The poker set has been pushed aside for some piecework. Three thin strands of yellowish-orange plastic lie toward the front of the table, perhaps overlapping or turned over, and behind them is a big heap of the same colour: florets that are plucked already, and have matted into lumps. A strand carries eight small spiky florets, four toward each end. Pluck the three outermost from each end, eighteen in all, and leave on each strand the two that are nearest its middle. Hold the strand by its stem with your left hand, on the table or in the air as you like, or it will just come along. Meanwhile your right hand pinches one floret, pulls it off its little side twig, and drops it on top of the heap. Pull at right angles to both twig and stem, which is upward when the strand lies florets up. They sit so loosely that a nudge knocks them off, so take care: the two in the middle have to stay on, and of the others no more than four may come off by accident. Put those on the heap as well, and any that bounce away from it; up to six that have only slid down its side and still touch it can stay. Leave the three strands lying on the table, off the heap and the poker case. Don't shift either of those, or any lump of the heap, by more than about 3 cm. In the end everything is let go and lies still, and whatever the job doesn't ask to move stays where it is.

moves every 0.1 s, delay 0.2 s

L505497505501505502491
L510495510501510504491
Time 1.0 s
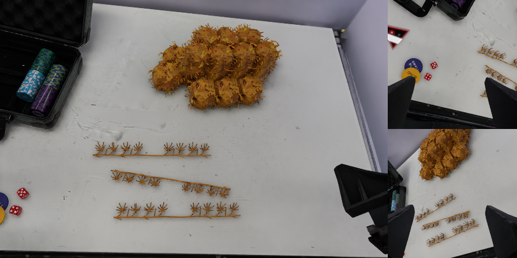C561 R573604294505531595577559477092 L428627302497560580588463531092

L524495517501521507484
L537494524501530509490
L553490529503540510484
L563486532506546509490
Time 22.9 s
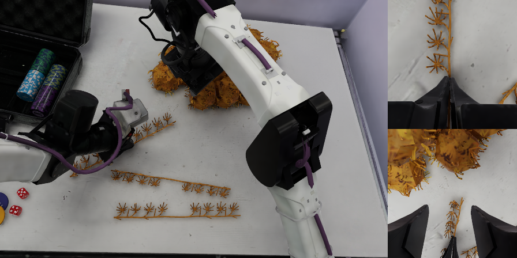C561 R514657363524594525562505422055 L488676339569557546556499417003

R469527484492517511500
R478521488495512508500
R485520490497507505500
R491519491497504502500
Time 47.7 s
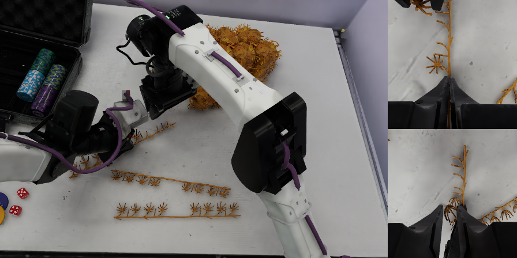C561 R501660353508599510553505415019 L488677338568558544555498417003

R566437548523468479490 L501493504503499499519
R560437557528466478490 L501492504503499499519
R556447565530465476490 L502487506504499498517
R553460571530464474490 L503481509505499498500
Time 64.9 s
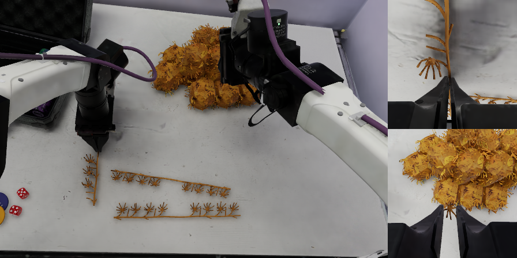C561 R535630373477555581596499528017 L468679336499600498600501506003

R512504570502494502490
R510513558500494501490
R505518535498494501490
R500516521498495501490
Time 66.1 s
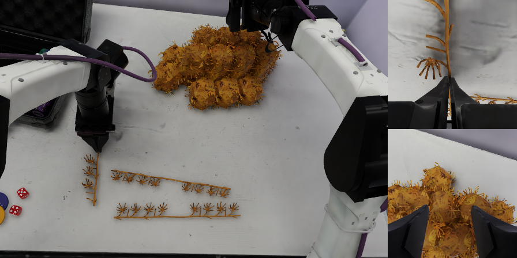C561 R544635405474553581595500531055 L468679336499600498600501506003

R498500500
R499503499
R500504499
R500503500
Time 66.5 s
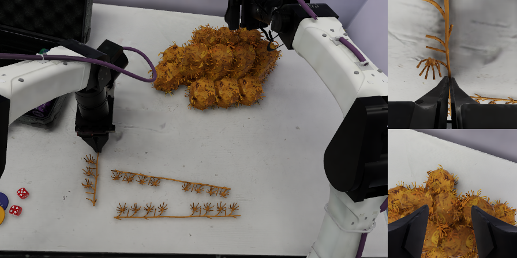C561 R543634405472552581594501533055 L468679336499600498600501506003

R501502500
hold
hold
hold
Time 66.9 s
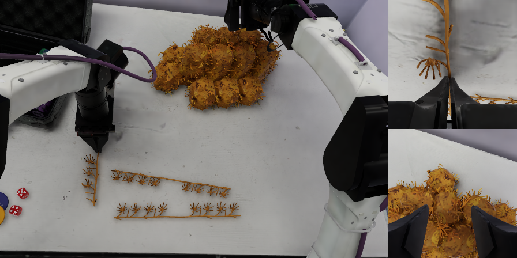C561 R543634405472553580594501533055 L468679336499600498600501506003

R502486494501500500500
R503473489502500500500
R508459479505502500500
R512444470508504501500
R497453451509505501500
R481471436507505502500
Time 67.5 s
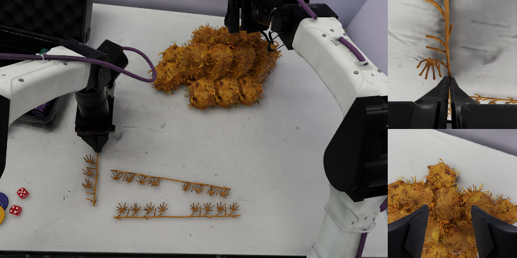C561 R544633402472554579594501533055 L468679336499600498600501506003

R464495423504505501500
R449509419502504502500
R448513418502505502500
R456509420503507503500
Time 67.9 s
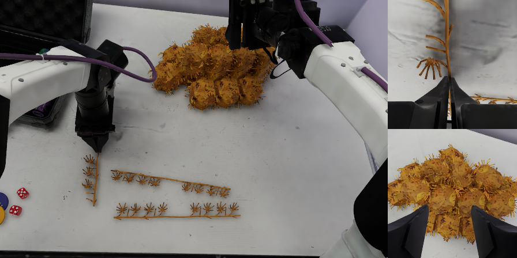C561 R536631379473554579594499533055 L468679336499600498600501506003

R461507423504509503500
R462509425505510504500
R457514427505510505500
R455519428504510505500
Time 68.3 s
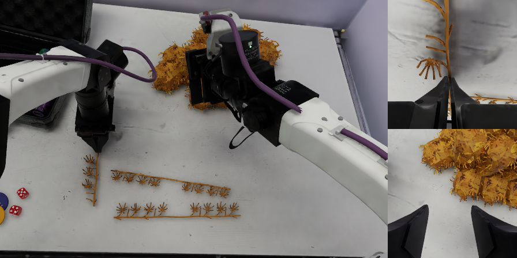C561 R519638352472556578594498535055 L468679336499600498600501506003

R448520434504510506500
R444519440505510507500
R437526449504509506500
R433535454503508504500
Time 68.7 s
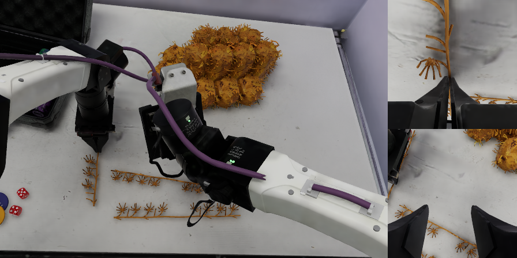C561 R499644327469555578593500537055 L468679336499600498600501506003

R430535467503507504500
R428531476504507505500
R440525491504507505500
R451523501504507504500
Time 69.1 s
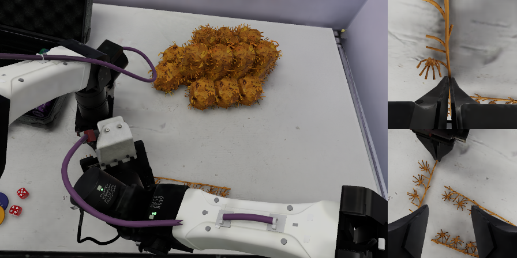C561 R476660312470558576592497539055 L468679336499600498600501506003

R474518508504506503500
R490515511504506503500
R500511509504505502500
R503508509504505502500
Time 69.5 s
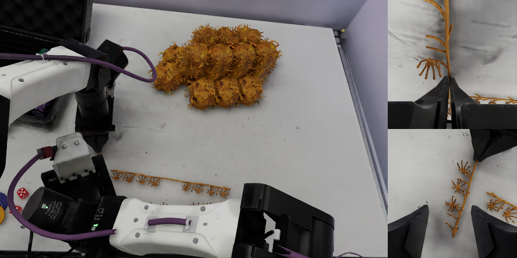C561 R464671312471558576593497537055 L468679336499600498600501506003

R505506506504504501500
R507505506503504500500
R509503505503504500500
R510503505503504499500
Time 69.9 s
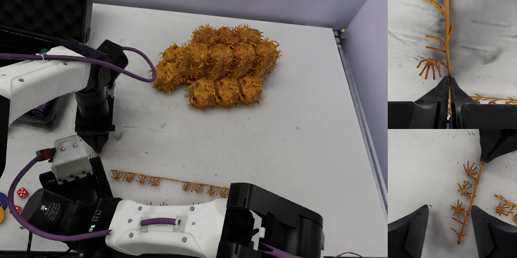C561 R462672313470557577593500537055 L468679336499600498600501506003

R510503505503504499500
R510503504503504498500
R509503504503504498500
R506501503502503499500
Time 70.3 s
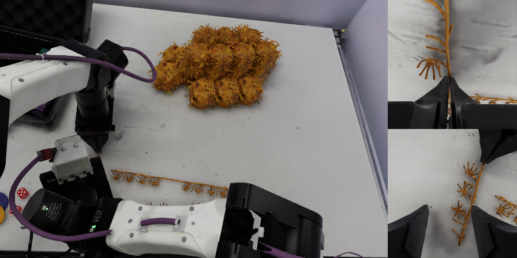C561 R463672313470556577593499536055 L468679336499600498600501506003

R504500502
R502501501
hold
hold
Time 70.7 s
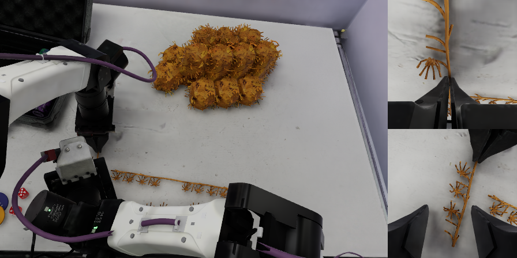C561 R465673314473555579594497534055 L468679336499600498600501506003

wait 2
R499501500
R499503501
R499504501
R499505501
R499504500
R499503499
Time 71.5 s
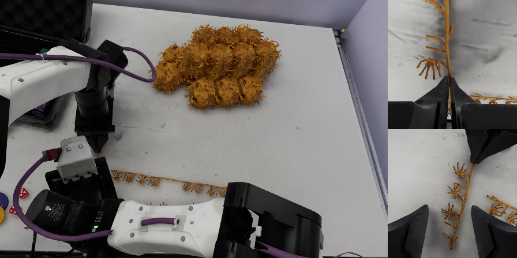C561 R465673314473554580594497533055 L468679335499600497600502506003

R499503499500499500485
R500503499500500500485
R500502499500499500489
hold
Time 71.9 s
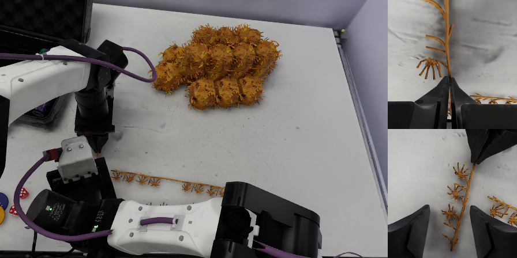C561 R465674315473554580594498533047 L468679335499600497600502506003

hold
hold
R499498499500500500469
R499499499500500500469
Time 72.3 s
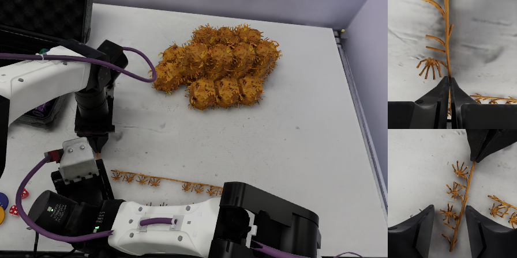C561 R465674314473554580594498533041 L468679335499600497600502506003

R499499499500500500477
R499499499500500500493
R499499499500500500493
R499499499500500500493
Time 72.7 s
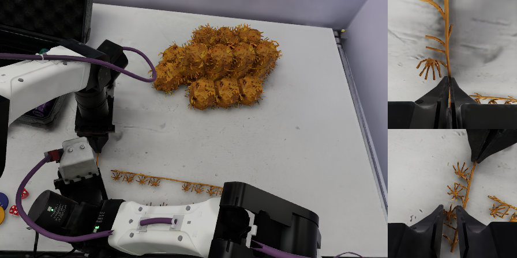C561 R465674315473554580594498533017 L468679335499600497600501506003

R500497499
R500494499499500499490
R501490500
R502487500
R500476497500500501490
R498464495501500503490
R512453491501499504490
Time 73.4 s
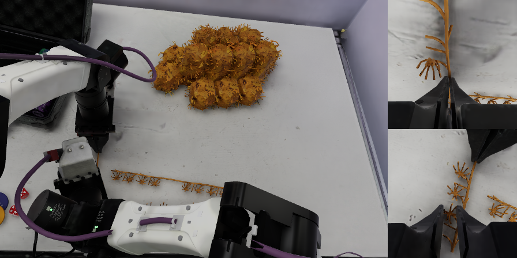C561 R465674314474555579594497533017 L468679335500600497600501506003

R526443489501498504490 L498501501
R550436493501497503490 L498503502
R569434498502496501490 L495509505502502503497
R579441512501495498490 L495511505
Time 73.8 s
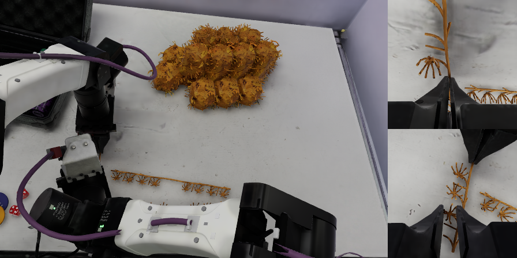C561 R470665312472555579594499534017 L470676334501600497600499507003

R579452525500495497490 L498510501
R573461539499494495490 L500509498
R567466545498493495490 L500507496497499499497
R559466553499491496490 L500504496497499499497
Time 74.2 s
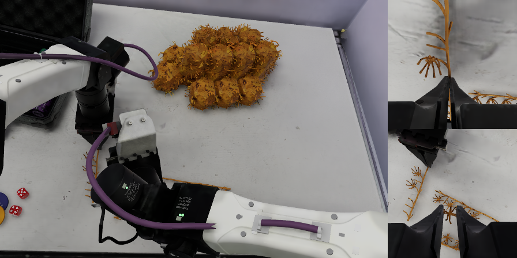C561 R495646320471552580594501533017 L468678336498600500600502505003

R554465559500491498490 L500503496497499499497
R548466566501490499490 L500503496498499499497
R541461573503490501490 L500502496
R534460579505490502490 L500501496
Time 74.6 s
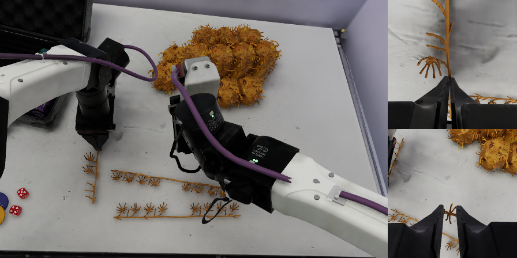C561 R518638340476555580596499529017 L468678336498600500600502505003

R531468583504490501490 L500501496
R529481584503490500490 L499500496
R529486586502490500490 L499500497
R528493584502491500490 L500499497
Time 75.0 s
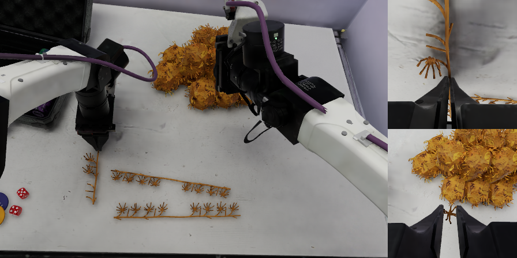C561 R533628367477552582596500527017 L468679336499600500600501505003

R528498582502492500490 L500499498
R522506569502493500490 L500499498
R518512558501494501490 L500499498
R508512538500494501490 L500499499
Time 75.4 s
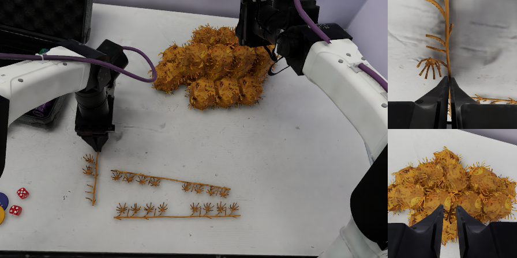C561 R546630395477553582596499527017 L468679336499600499600501505003

R500508525501494501490 L501499499
R495498513502494501539
R493490507503494501539
R494485505504495501533
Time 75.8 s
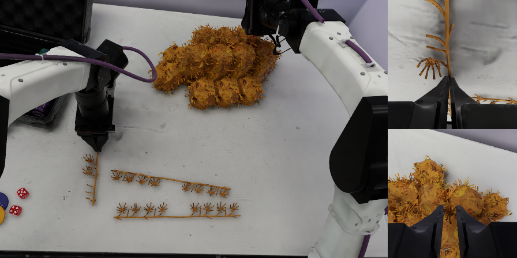C561 R549638404476556580596500528022 L468679336499600499600501505003

R495486504504495502500
R495489504504496502500
R495489503503496502500
R497489504503497501500
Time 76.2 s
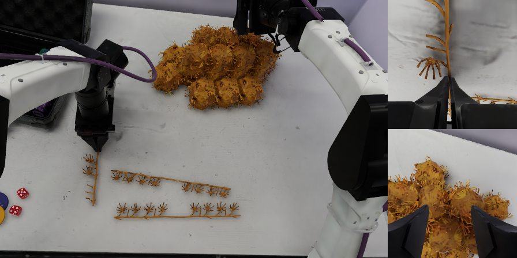C561 R549637405475555580595500530055 L468679336499600499600501506003

R498490504503498501500
R500494503
hold
hold
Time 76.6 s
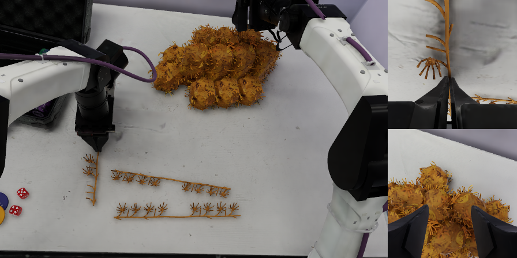C561 R548634405472553580594501533055 L468679336499600499600501506003

hold
R501488495501500500500
R502474489502500500500
R506460480505502500500
R510445470508504501500
R494456451509505501500
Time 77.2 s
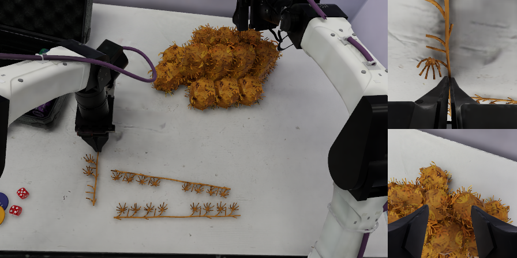C561 R548634405472553580594501533055 L468679336499600499600501506003

R477475436507505502500
R459500424504505502500
R443514421502504503500
R442518420502506503500
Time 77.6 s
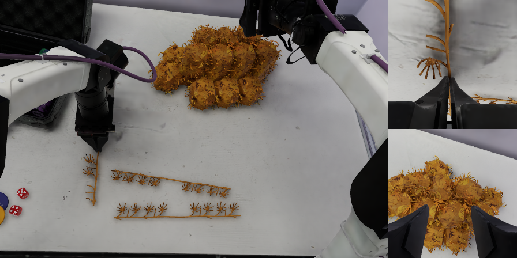C561 R547626391474549583595499531055 L468679336499600499600501506003

R450514421504508503500
R455510424506510504500
R456511426506511505500
R452514429506511506500
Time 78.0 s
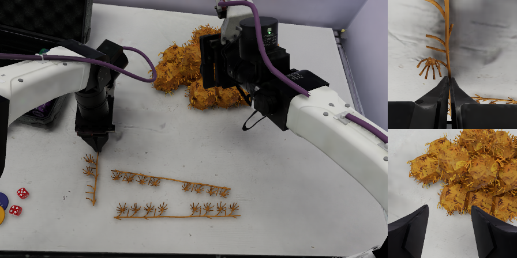C561 R526635364471552580594498535055 L468679336499600499600501506003

R450518430506511506500
R446520435506510506500
R442521440506510507500
R436528450505510507500
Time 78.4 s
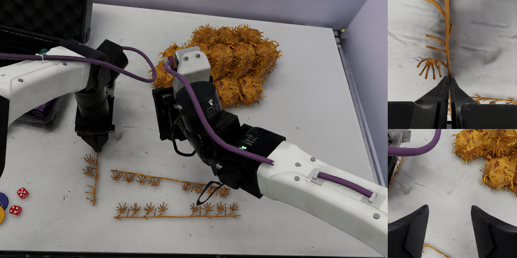C561 R503642336468548581593498538055 L468679336499600499600501506003

R432537455503509505500
R430539469504508504500
R429536479505507505500
R445532498505507505500
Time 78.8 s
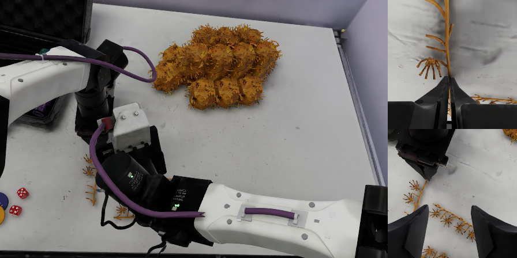C561 R480656319466548581592497540055 L468679336499600499600501506003

R461530511504508504500
R483523516504508503500
R495516516504507503500
R504511514503507502500
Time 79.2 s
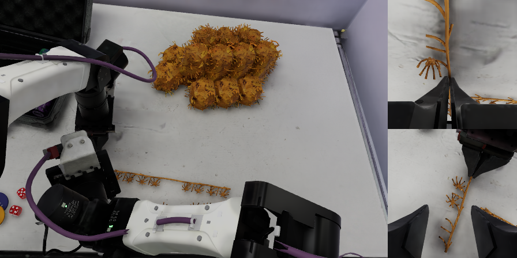C561 R463669318466547582592497539055 L468679336499600499600501506003

R507509512503506501500
R508507508503506500500
R508505505502505499500
R508503503502505499500
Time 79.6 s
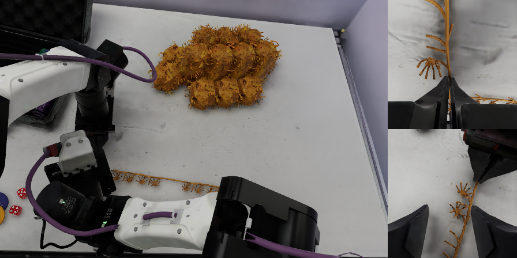C561 R462673320467545583593499537055 L468679336499600499600501506003

R509501503502505499500
R509501503502504499500
R509501503502505499500
R508501503502504499500
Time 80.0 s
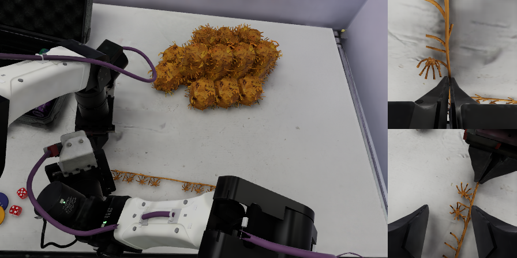C561 R462673321467545583593499537055 L468679336499600499600501506003

R508502502501503499500
R506503500
R505504499
R503503499
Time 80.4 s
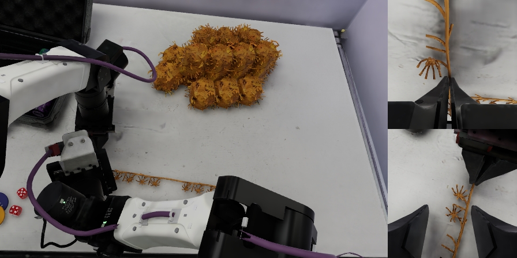C561 R463672321470544585594498534055 L468679336499600499600501506003

hold
hold
hold
R499501500500500500485
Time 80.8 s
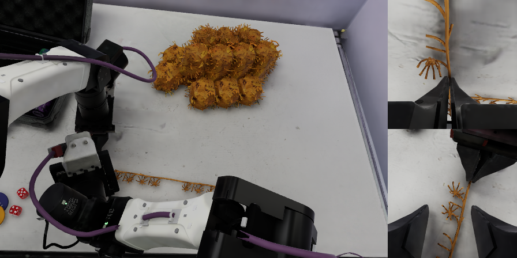C561 R464673321471544585594498533055 L468679336499600499600501506003

R499503501500500500485
R499503501500500500460
R499503501500500500468
R499503501500500499477
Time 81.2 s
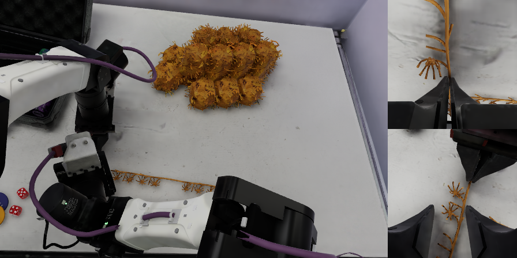C561 R464673321471544585594498533033 L468679336499600499600501506003

R500503501500500499493
R500503501500500499493
R500503500500500499493
R500500500
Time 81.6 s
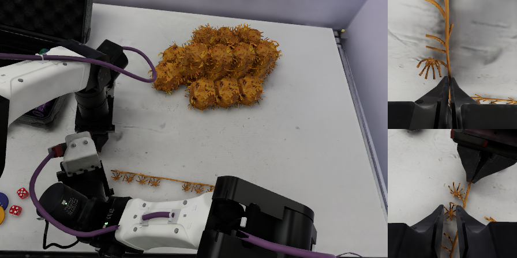C561 R464673321471543585594498533017 L468679336498600499600502506003

R500498500
R501494499
R502490499
R502480497
R502470494499500500490
R513458485499499500490
R522447477498497501490
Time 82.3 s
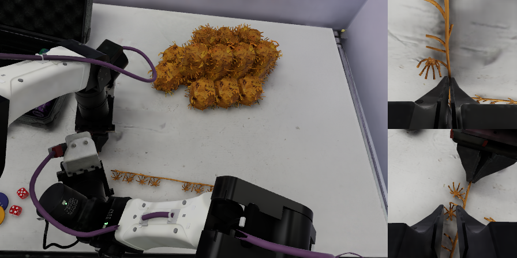C561 R464673321471544585594498533017 L468679336499600499600501506003

R544435479498496500490 L497500501
R562427484498495499490 L492504503502501503497
R576428499498495497490 L487501509504502505497
R577441513496493496490 L492494507503501502497
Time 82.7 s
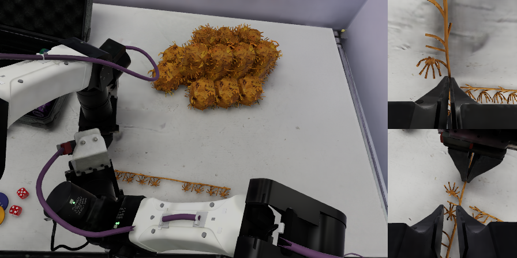C561 R475661317471547584594499534017 L470677334502600496600499507003

R575458532494493493490 L497488502
R571468540493491492490 L500483499500500499497
R563469547493490493490 L501475500500501498497
R558467551494488495490 L502468501502502498497
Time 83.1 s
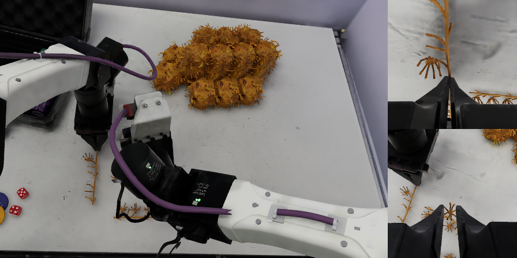C561 R499642329473548584595501531017 L468677336498600498600502506003

R551464558495488497490 L497463497505506496497
R544457564497488499490 L490459491508509495497
R539460569498488500490 L473477467505511497497
R537471572497488498490 L457499445500512499497
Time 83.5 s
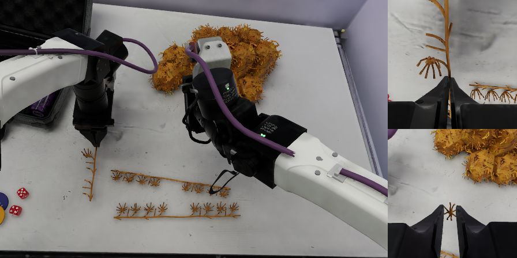C561 R522633350477553581596500527017 L467670336499600502600501501003

R536485572495488497490 L458523443496510500497
R535489572495488497490 L468534455496509500497
R533493571495489498490 L487530481500506498497
R532497570496490499490 L498524495502504497497
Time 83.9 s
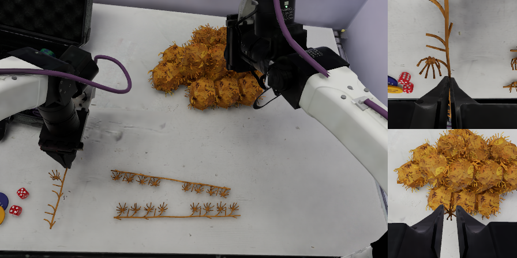C561 R540628378480557580597499526017 L453672318497600497600503492003

R525505560495491499490 L504514504503502496497
R519513549495491500490 L504511504503501497497
R506514530495491500490 L503509499
R496510517496491500490 L501508496
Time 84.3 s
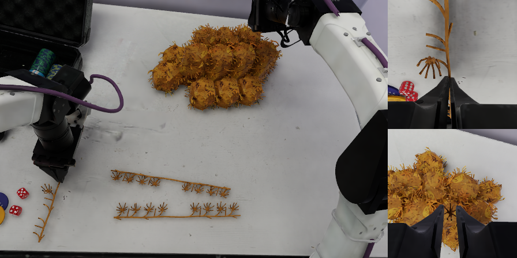C561 R554632402481561577597499525017 L452677317498600499599502489003

R490499504498492501490 L501504496498500498519
R487489500501492501490 L502501496498500498519
R488484497502493502490 L502498497499500498517
R488482498503494502490 L503494500500499498500
